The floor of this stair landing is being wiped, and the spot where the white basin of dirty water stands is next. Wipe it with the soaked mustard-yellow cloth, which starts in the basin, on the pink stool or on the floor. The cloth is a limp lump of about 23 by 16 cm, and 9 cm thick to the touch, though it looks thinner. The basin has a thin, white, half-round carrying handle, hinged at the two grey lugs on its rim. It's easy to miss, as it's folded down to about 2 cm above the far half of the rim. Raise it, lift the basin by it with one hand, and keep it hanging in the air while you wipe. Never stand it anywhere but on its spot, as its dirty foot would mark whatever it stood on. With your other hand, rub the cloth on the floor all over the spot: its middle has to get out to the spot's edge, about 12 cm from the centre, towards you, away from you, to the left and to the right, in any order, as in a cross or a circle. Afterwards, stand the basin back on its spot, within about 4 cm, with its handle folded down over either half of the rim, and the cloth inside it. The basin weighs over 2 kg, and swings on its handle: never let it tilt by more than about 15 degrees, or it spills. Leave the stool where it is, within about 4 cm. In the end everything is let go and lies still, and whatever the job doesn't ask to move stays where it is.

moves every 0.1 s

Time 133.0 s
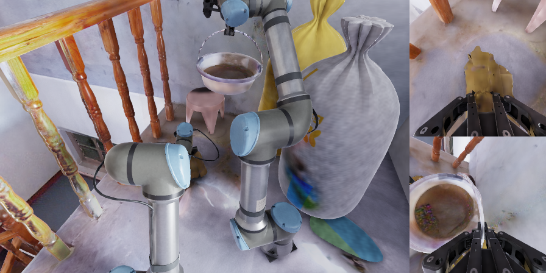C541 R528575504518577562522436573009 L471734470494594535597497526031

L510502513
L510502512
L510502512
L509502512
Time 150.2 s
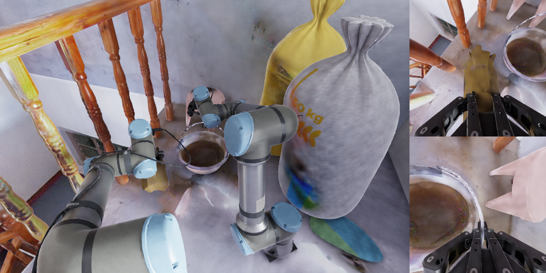C541 R504703507512590542527457586008 L436694422492594534597500523031

R500522502494499501492
R500525502494500501492
R500525501493500501492
R500525501493499501492
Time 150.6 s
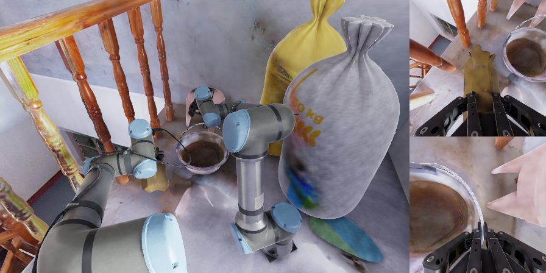C541 R505708510511592537528461588008 L436694422492594534597500523031

R500524501493499501492
R500524500494499501492
R500525499494500501492
R500525499494500501492
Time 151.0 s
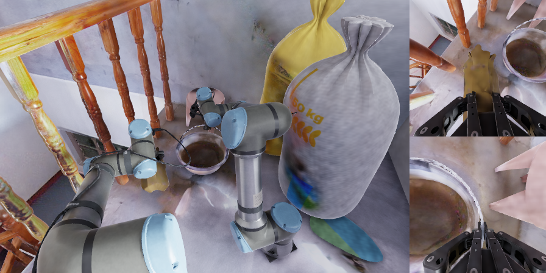C541 R506714512509594533528466590007 L436694422492594534597500523031

R500524499494500501492
R499518498495499501528
R499512496496499500528
R498508495497499500528
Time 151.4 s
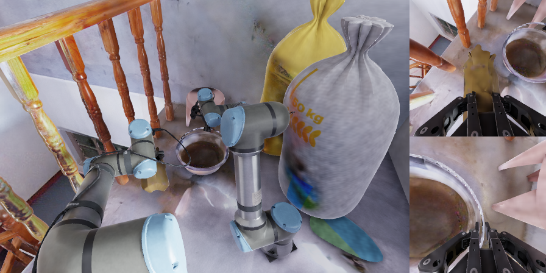C541 R506718512508595530528469591025 L436694422492594534597500523031

R500506496498500499516
R499507497
R499507497
R500505498
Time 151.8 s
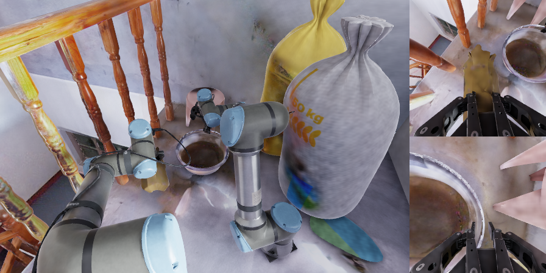C541 R506719512509595529527470591035 L436694422492594534597500523031

R500502498
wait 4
R500494499
R501488498
R502470495500500500517
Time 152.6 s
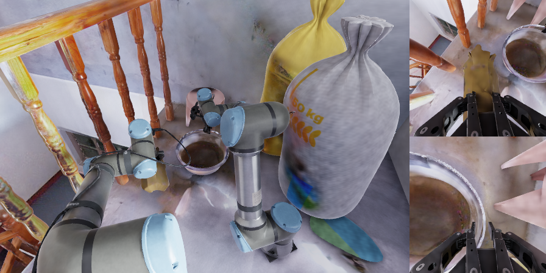C541 R506717510509596527527471592035 L436694422492594534597500523031

R504457493501500501517
R507445495502500500525
R511443497502500500512
R514440501502500499514
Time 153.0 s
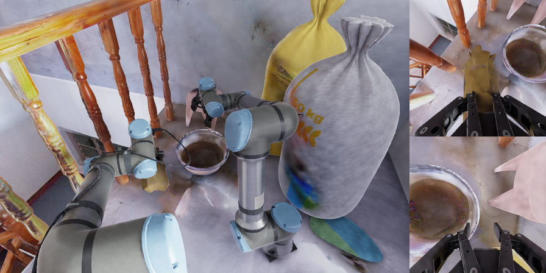C541 R508699508509595529527470591061 L436694422492594534597500523031

R516441502502500500506
R517441504503500500509
R518442504
R518441504503500499508
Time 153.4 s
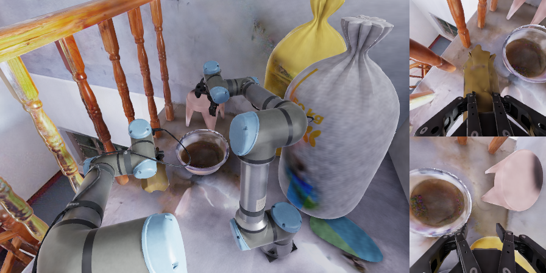C541 R514678509509595531527468591070 L436694422492594534597500523031

R518442504503500499505
R519442504503500499508
R519442505
R518442505503500499507
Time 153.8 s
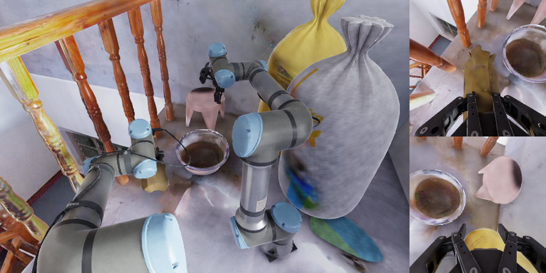C541 R521658511510594533527465590078 L436694422492594534597500523031

R518442504503500499500
R517445503503500499507
R517448503
R512462503502500500500
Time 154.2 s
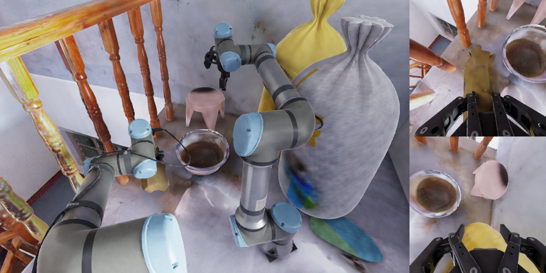C541 R527639512511593536527462589086 L436694422492594534597500523031

R509474502
R504490501
R502494501
hold
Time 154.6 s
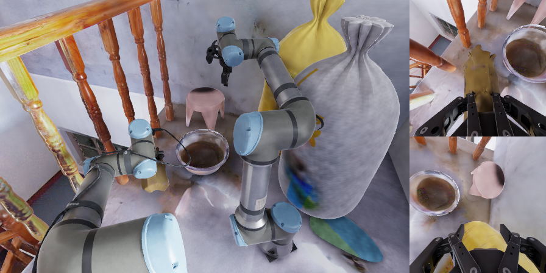C541 R528635512511592537527462588086 L436694422492594534597500523031

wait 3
L502498505
L509495520
L519490541
L532488560499500500490
L545490573
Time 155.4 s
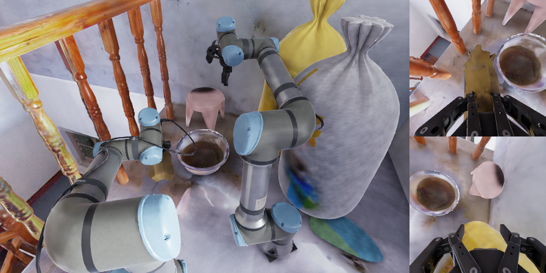C541 R528634513511592537527461588086 L444690438492594534597500523031

L559496581
L572504582
L581511577
L583517567
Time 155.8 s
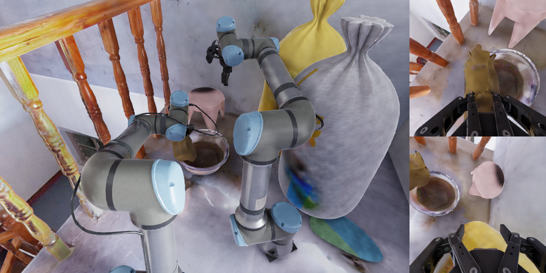C541 R528634513511592537527461588086 L471692467492594534597500523031

L578519553
L564518538
L542513522
L518507509
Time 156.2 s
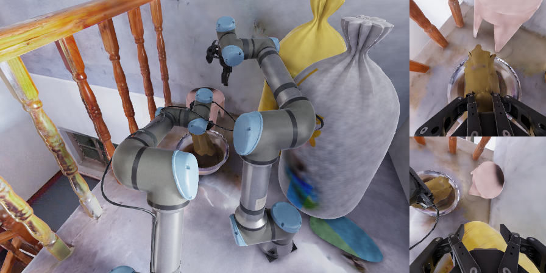C541 R528634513511592537527461588086 L492697480492594533597500523031

L504502502
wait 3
L500506500
L500512500
L500517500
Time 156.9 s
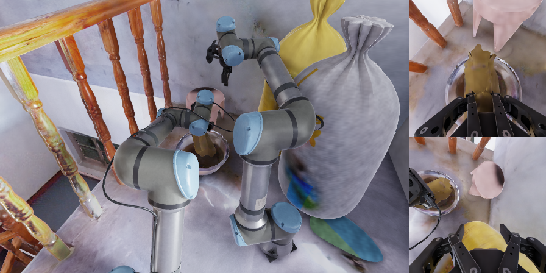C541 R528634513511592537527461588086 L492700481492594534597500523031

L500518500
L500518500
L500518500
L500517500
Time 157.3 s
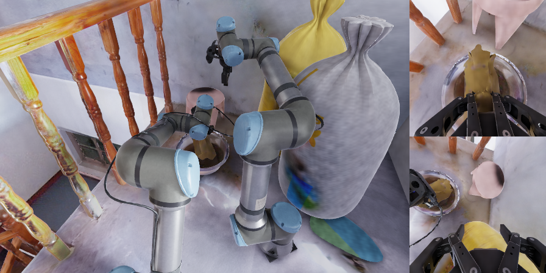C541 R528634513511592537527461588086 L492706481492594534597500523031

L500515499
L500515499
L500516499
L500518500
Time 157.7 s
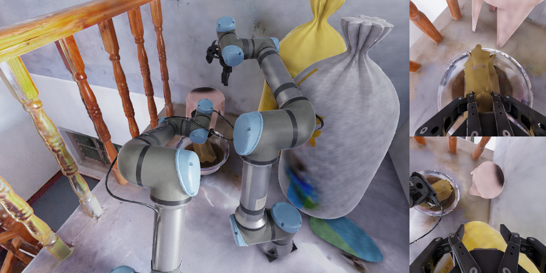C541 R528634513511592537527461588086 L492712481492594534597500523031

L500517500
L500516500
L500514500
L500513500
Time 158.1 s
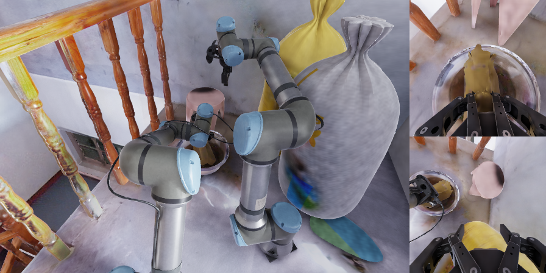C541 R528634513511592537527461588086 L492717481492594534597500523031

L500512500
L500511499
L500509499
L500508499
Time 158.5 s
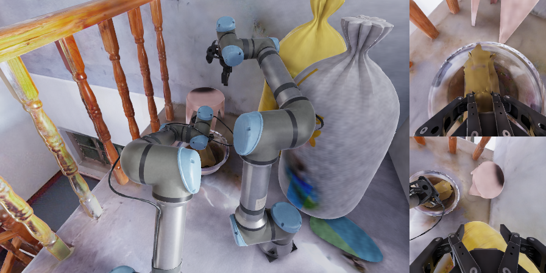C541 R528634513511592537527461588086 L492720481492594534597500523031

L500508500
L500508500
L500507500
L500507499
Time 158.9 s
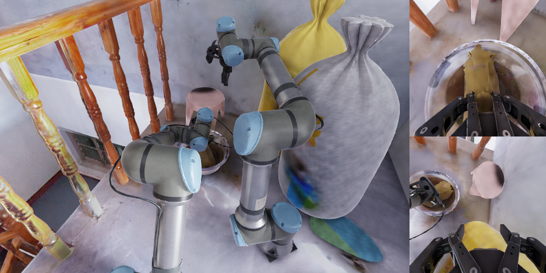C541 R528634513511592537527461588086 L492723481492594534597500523031

L500506499
L500506500
L500505500
L500505500
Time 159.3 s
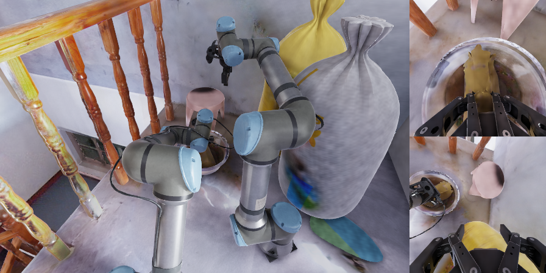C541 R528634513511592537527461588086 L492724481492594534597500523031

L500504499
L500504499
L500504499
L500504500
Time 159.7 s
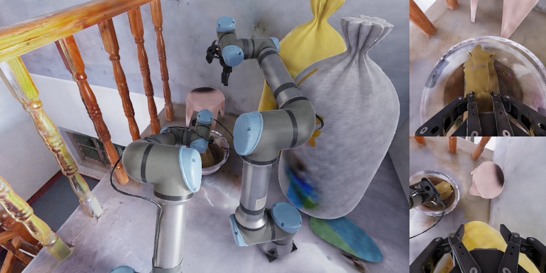C541 R528634513511592537527461588086 L492725481492594534597500523031

L500504500
L500504500
L500504500
L500504499
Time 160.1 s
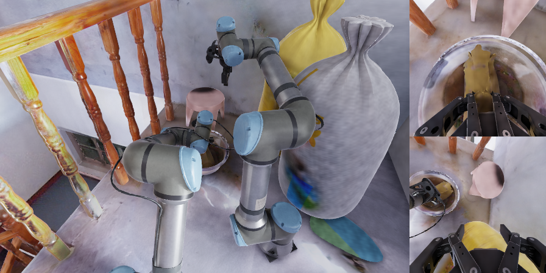C541 R528634513511592537527461588086 L492726481492594534597500523031

L500504499
L500504499
L500503500
L500502500500500500531
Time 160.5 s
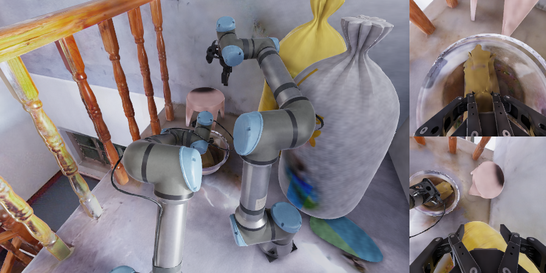C541 R528634513511592537527461588086 L492727481492594534597500523031

L500501500500500500531
L500501500500500500531
L500501500500500500523
L500501500500500500511
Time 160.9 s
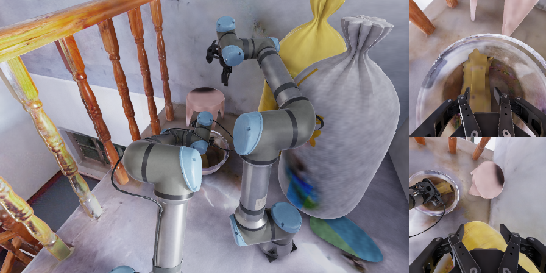C541 R528634513511592537527461588086 L492727481492594534597500523062

hold
hold
hold
hold
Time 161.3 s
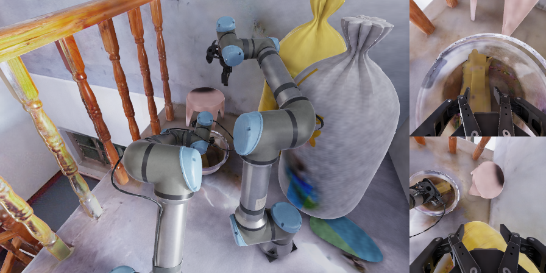C541 R528634513511592537527461588086 L492728481492594534597500523062

hold
hold
hold
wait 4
L501482496500500500513
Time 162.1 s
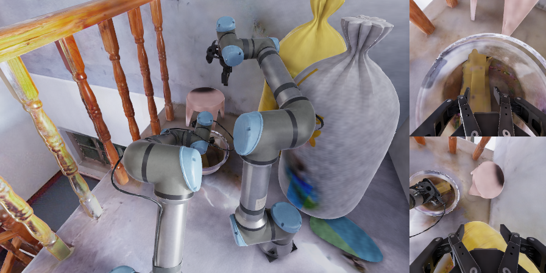C541 R528634513511592537527461588086 L492727481492594533597500523062

L503465492500500500513
L503444487500500500525
L502437486500500500514
L500434481500500500512
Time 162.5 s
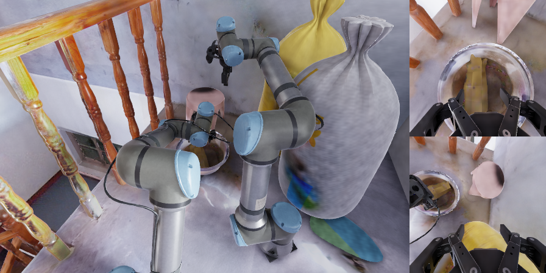C541 R528634513511592537527461588086 L493710476492594532597501523087

L500436478
L498438473
L497439471
L498461481
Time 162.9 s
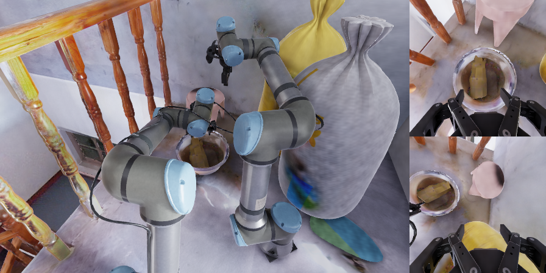C541 R528634513511592537527461588086 L492688466492594533597501523088

L499483492
L500498501
L500498501
L500498500
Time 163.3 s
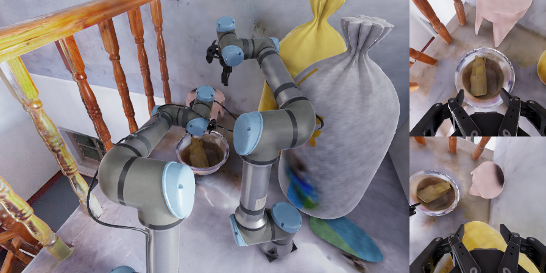C541 R528634513511592537527461588086 L492686465492594533597500523088

L500498500
hold
hold
hold
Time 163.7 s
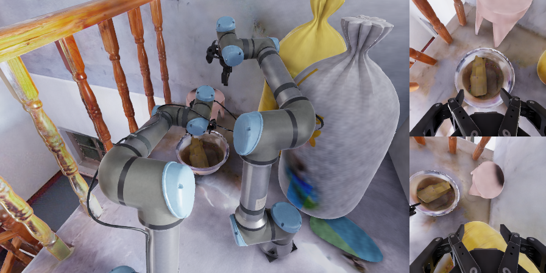C541 R528634513511592537527461588086 L492686465492594533597500523088

hold
hold
hold
hold
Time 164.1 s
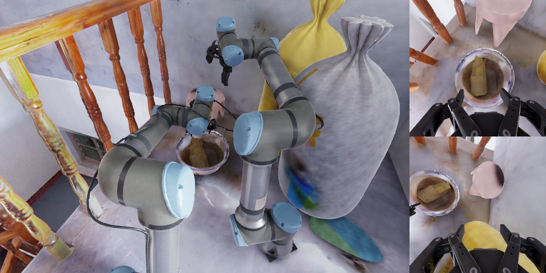C541 R528634513511592537527461588086 L492686465492594533597500523088

done
